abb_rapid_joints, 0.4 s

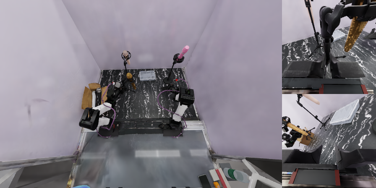R joints -15 112 36 71 -63 40, 391 -238 102, 65 76 -6, 52 -50 -69, 50. L joints -15 71 20 50 13 0, 353 173 181, 89 -46 -1, -46 -89 0, 13. Camera -197 -22 977, 50 2 -87, 1 -100 -2
T_ROB_R: MoveAbsJ [-14.6,111.9,35.6,70.9,-63.3,39.6], vmax, fine, tool0;
T_ROB_R: g_MoveTo 50.2;
T_ROB_L: MoveAbsJ [-15.4,70.6,20.5,49.6,12.7,0.3], vmax, fine, tool0;
T_ROB_L: g_MoveTo 13.5;

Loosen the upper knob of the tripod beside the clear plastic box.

T_ROB_R: MoveAbsJ [-3.8,103.8,26.2,76.3,-61.3,70.1], vmax, fine, tool0;
T_ROB_R: g_MoveTo 47.9;
T_ROB_L: MoveAbsJ [-15.8,74.1,20.7,55.5,43.7,0.5], vmax, fine, tool0;
T_ROB_L: g_MoveTo 0.0;
